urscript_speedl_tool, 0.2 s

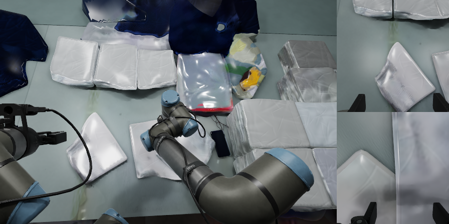R 102 997 394, 13 99 -7, 83 -15 -54, 75. L -317 616 222, -2 88 48, 100 -1 5, 87. Camera 1051, 8 89 46, 100 -9 0

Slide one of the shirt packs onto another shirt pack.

speedl(in_tool([0.000, -0.005, 0.026, 0.03, -0.01, -0.01]), a=5) # right
rq_move(35) # right
speedl(in_tool([0.000, 0.000, 0.000, 0.00, 0.00, 0.00]), a=5) # left
rq_move(1) # left
